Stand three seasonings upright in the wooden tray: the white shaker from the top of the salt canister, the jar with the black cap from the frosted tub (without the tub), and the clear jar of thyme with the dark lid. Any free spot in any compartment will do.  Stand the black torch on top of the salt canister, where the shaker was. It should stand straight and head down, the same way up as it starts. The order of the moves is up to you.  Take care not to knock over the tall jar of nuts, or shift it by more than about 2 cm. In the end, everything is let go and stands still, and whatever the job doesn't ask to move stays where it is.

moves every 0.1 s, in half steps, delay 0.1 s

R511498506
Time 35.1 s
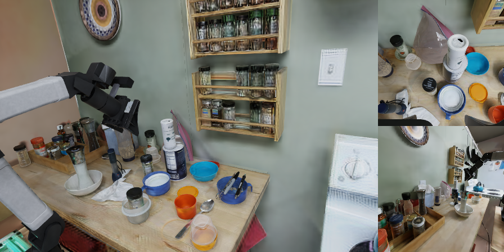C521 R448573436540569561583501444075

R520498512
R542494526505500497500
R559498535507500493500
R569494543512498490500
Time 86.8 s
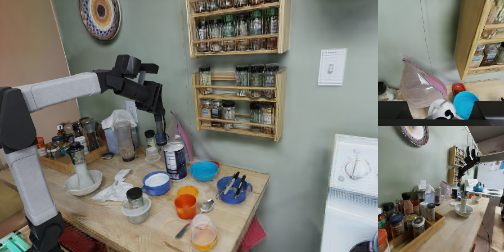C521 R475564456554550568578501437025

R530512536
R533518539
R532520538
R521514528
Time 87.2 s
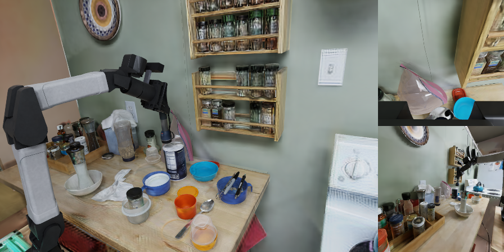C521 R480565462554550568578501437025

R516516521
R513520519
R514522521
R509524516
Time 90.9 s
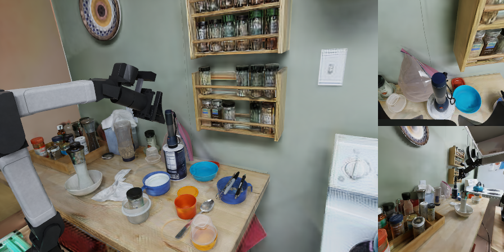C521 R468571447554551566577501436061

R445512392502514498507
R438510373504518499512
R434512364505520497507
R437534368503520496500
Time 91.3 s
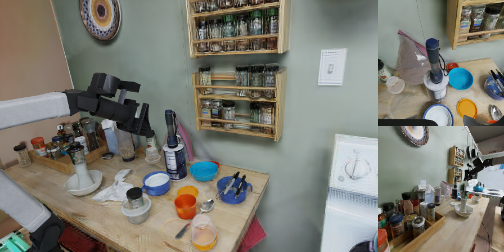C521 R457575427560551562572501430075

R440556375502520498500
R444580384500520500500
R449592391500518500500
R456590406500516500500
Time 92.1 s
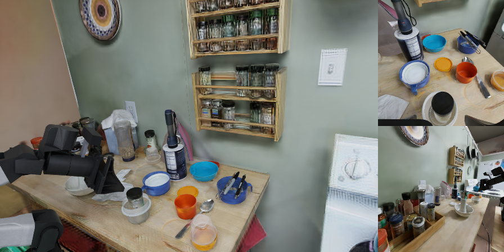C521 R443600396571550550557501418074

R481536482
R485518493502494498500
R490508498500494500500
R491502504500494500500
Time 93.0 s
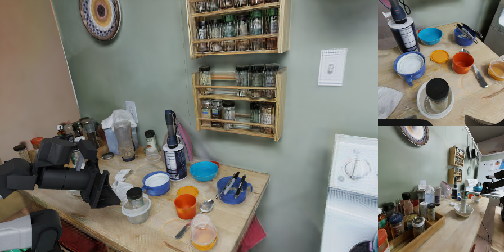C521 R441605394571550550557501418074

hold
hold
hold
hold
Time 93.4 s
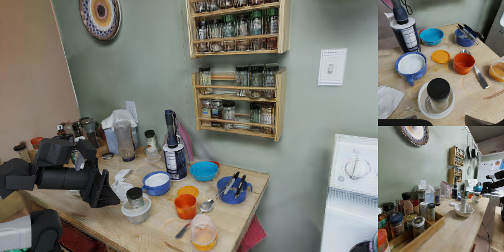C521 R441605394571549551558501419074

R508508510
R517514517
R531526528
R543536532497500504500
R547544533497502506500
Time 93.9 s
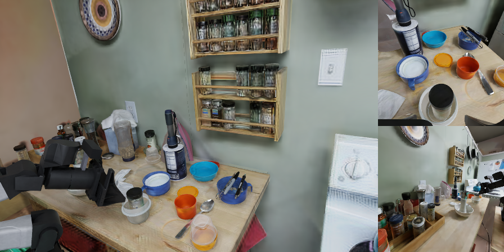C521 R447608400570547553560501420074

R549548532497502506500
R544542526497504504500
R537538521497504506500
R528528513
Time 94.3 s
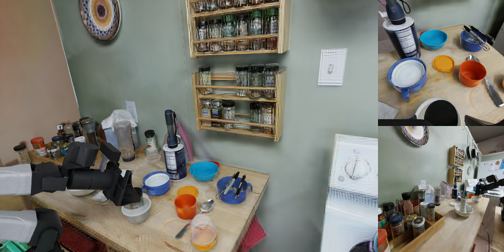C521 R454614405570549553560501420074

R523522508
R514514503
R508504501
R504502499
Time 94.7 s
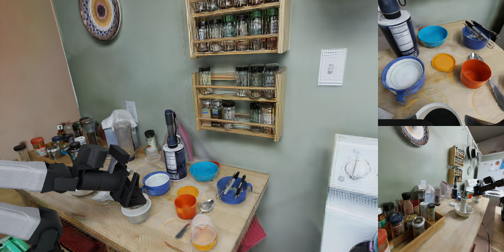C521 R456617406569551552560501420074

R506500499
R507500497
R507500497
R504500499
R504500499
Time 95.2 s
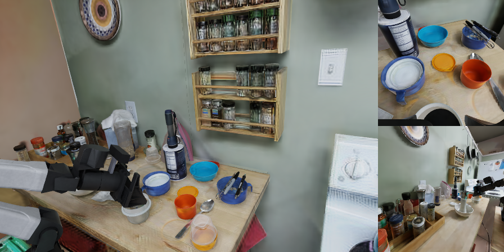C521 R456617406569551552560501420074

hold
hold
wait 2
R500500498500502498493
R500500498500500498493
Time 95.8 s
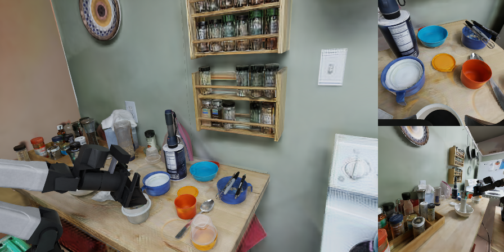C521 R456617407569551552560502420067

R500500498500500500487
R500498498500500500487
R500498498500500498487
R500498500500500498487
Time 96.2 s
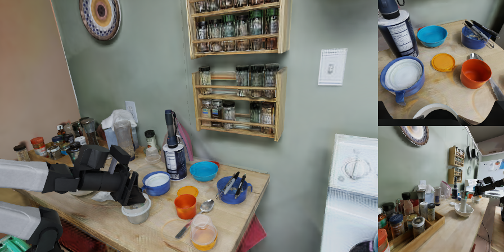C521 R456617406569551552559502420049

R500498500500500500487
R500498500500500500487
R500498500500500500487
R500498500500500500493
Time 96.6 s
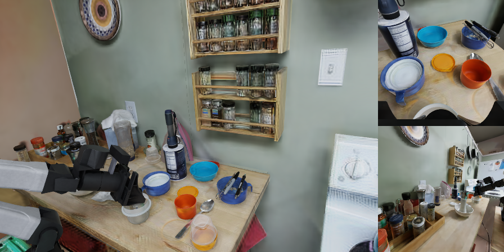C521 R456617406569550552559502420046

R500498500500500500493
R500484500500500500493
R500470500
R504438503
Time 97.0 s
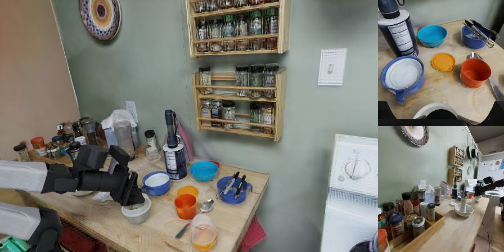C521 R455617406568552551559502420046

R509408506
R515364517506500489490
R520328526511498484490
R510326545511498484490
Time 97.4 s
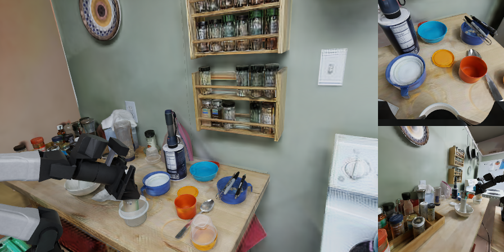C521 R454605404566557549559501419046

R497342560511496486490
R478376587510496492490
R471402602507500493490
R459420623507502495490
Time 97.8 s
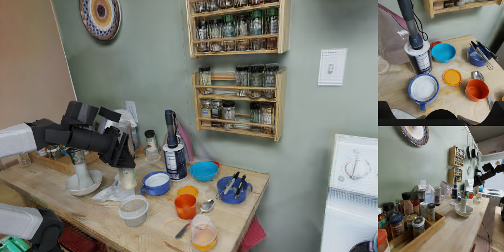C521 R448586420563554556567500425046

R455430630509506496490
R449436633511508494490
R445438632511510494490
R437440631511508496490
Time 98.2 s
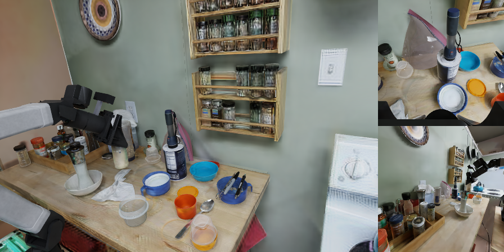C521 R438581440560555558570499428046

R431440632513508496490
R417446627515506497490
R406454625515504497490
R392470612514502499490
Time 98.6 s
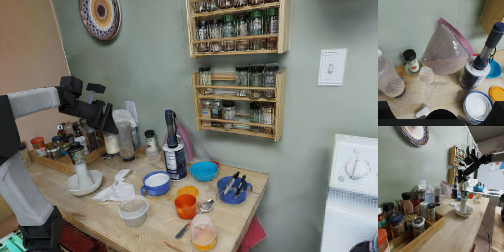C521 R423577461559555559572498430046

R381482602513502498490
R372498586513500498490
R367508579514500499490
R365518568514500501490
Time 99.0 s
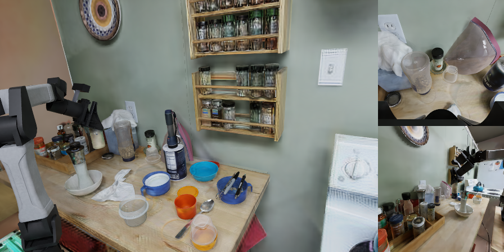C521 R402580475557554562575497434046

R364524566514502501490
R362528562514502501490
R359532559514500503490
R368530553514500503490
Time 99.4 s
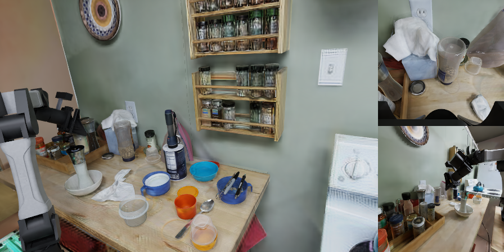C521 R376591484554554564578496437046

R379526549514500503490
R399518540514502503490
R414514535514502503490
R434506528514502503490
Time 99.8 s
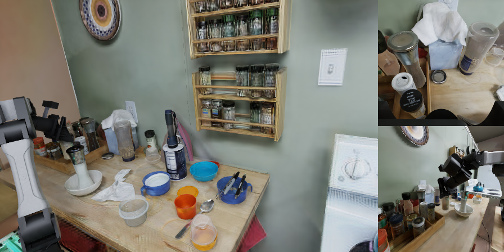C521 R360597489553554566579498439046

R447500525512502502490
R466492516510502502490
R477488514510502502490
R484486511510502500490
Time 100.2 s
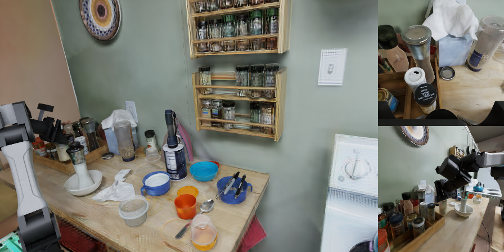C521 R357598491553553566579499438046

R484488509508500499490
R484490509508500499490
R484490509506500499490
R486492510506500499490
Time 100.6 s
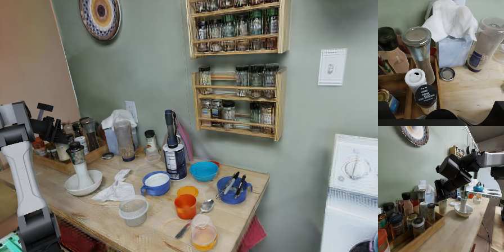C521 R356597491553552567578500438046

R491494504
hold
hold
hold
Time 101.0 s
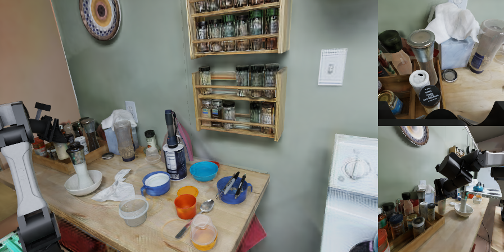C521 R355597492553551568578501438046

hold
hold
R495500515
R493502529500498500490
R491506539498494500490
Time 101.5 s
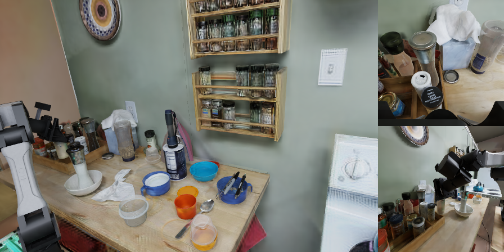C521 R353596495553550569578503438046

R493512539496492497490
R494528533494492497490
R497540526494494499490
R503552515492496499490
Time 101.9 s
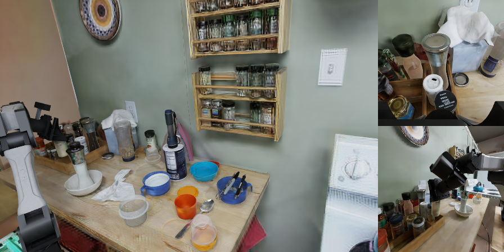C521 R350599500551548571580504440046

R509558508492496499490
R514550501490496498490
R518556491485498495490
R516546493488498498490
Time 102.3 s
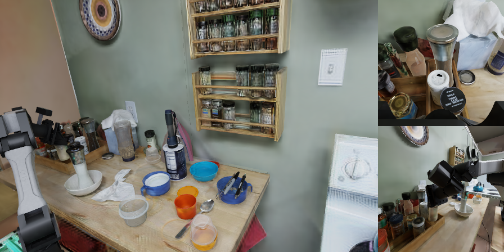C521 R349604502550548572581505441046

R513548496490498498490
R516548493488498498490
R516546493489498496490
R513544494490498498490
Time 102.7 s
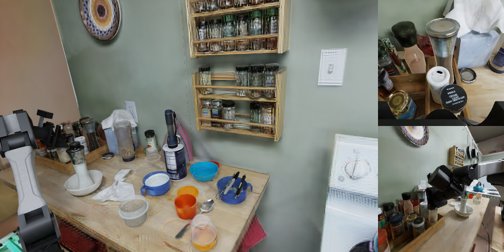C521 R348607502550548572581505441046

R514546492489498496490
R514548490487498495490
R514548492489498496490
R514548492489498496490
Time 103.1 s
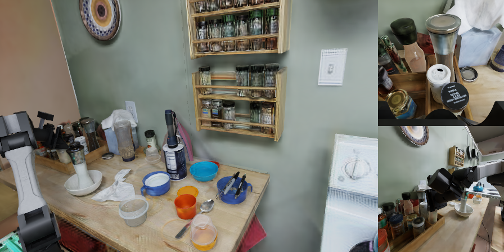C521 R348609503550548573581506441046

R514544490489498496490
R514536488489498496490
R514532490489498496490
R514530490489498496490
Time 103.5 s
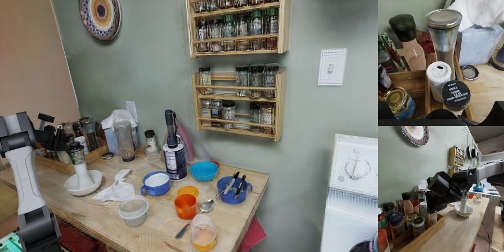C521 R348611503550548572581505441046

R514528490488498498490
R514526492490498498490
R511518496492500499490
R509508498
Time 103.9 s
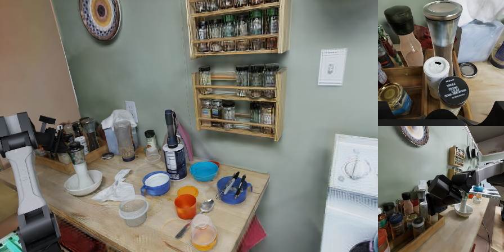C521 R350615501550550571581501442046

hold
hold
hold
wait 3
R500496502
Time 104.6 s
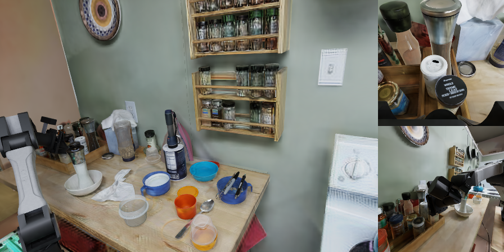C521 R350615501550551570581500441046

R497496504
R497496504
R497496506
R497496504504500503517
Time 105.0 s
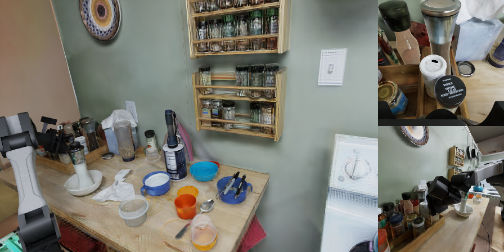C521 R350615501551551570581500441046

R497498504504500503517
R498498502502500500512
hold
hold
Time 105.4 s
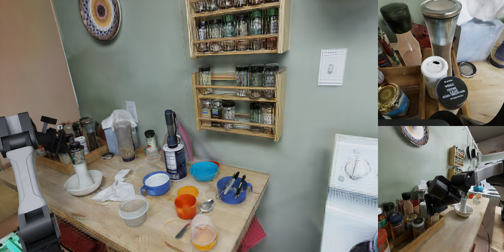C521 R350615502550551570581501441061

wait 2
R495492493
R490482486
R480462478502496500500
R475440473506496503500
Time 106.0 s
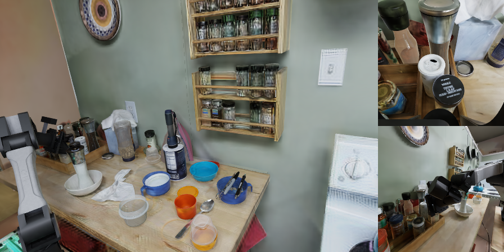C521 R351615500551552569581498441061

R464414455506488503500
R454384443509484506500
R458368433511476506505
R466378431507470505505
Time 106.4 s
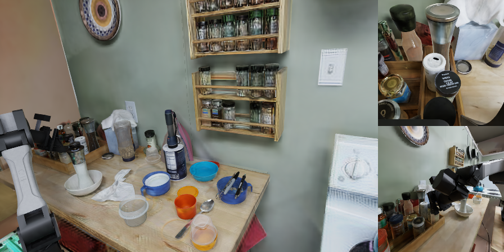C521 R346604493546551572584500446063

R477412437502468500507
R484442446498468498500
R486468455494472497507
R487480461493474497500
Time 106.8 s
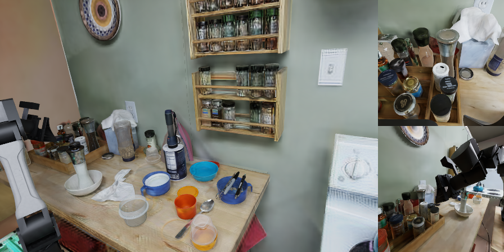C521 R344592486536549579590503457071

R487484471494482497500
R488484477496486499500
R487484481498490500500
R489484482500492502500
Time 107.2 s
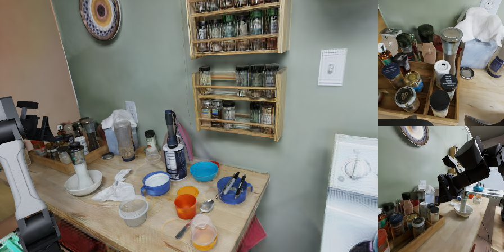C521 R343592485533550580592500461074

R489484482500492502500
R489484482500492502500
R490486486502494502500
R496490491
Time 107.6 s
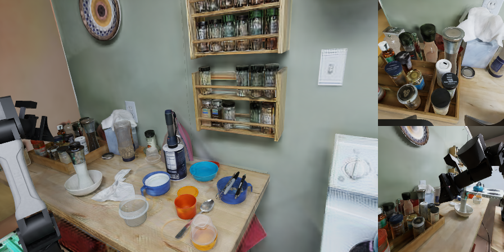C521 R342590483531551581593501464074

hold
R500504500
R500504500
hold
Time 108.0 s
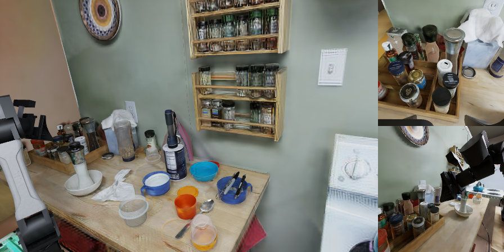C521 R342590483530551581593501464074

hold
hold
hold
hold
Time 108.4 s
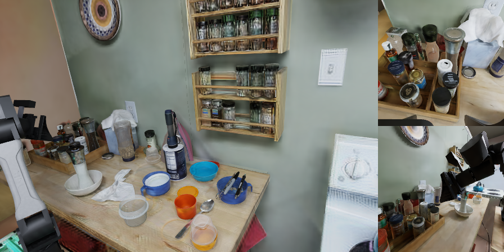C521 R342590483530551581593501464074

hold
hold
hold
hold
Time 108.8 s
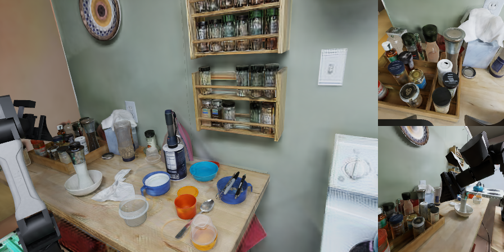C521 R342590483530551581593501464074

hold
hold
hold
hold
